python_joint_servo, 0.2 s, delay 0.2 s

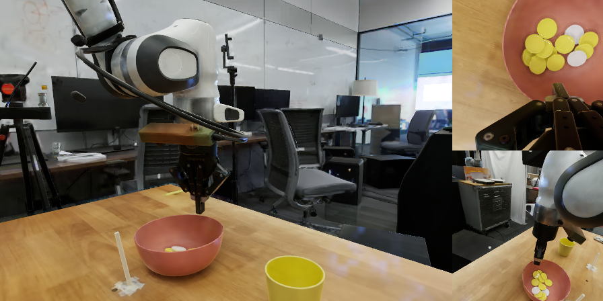R joints 14 25 -4 -121 6 148 -21, 581 105 103, 3 3 -100, -44 90 1, 0. Camera 270 -352 296, 63 76 -14, 77 -64 -2
arm.servo_j([0.243, 0.436, -0.072, -2.106, 0.100, 2.585, -0.367])
arm.gripper.move(0.000)

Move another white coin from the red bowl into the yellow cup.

arm.servo_j([0.280, 0.469, -0.105, -2.020, 0.063, 2.490, -0.296])
